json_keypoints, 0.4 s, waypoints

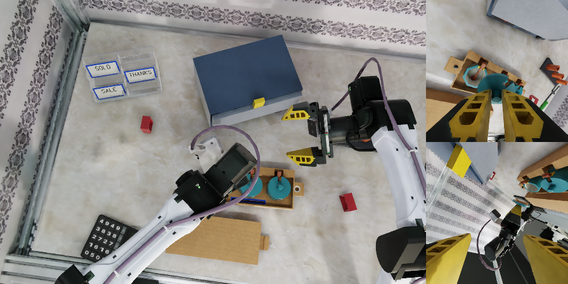R 404 -61 218, -18 95 -26, -81 -30 -51, 79. L 315 57 137, 34 -22 -91, 51 -78 38, 13. Camera 188 83 946, 24 3 -97, 13 -99 0
{"right": {"points": [425.7, -174.6, 249.7, 443.7, -46.2, 243.2, 363.9, -75.7, 192.8]}, "left": {"points": [274.3, 83.2, 246.8, 323.6, 44.0, 143.4, 306.7, 69.8, 130.9]}}

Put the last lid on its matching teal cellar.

{"right": {"points": [425.7, -174.6, 249.6, 443.8, -46.2, 243.1, 363.6, -75.7, 192.7]}, "left": {"points": [285.8, 86.3, 237.9, 304.3, 69.9, 120.1, 289.6, 83.2, 117.6]}}
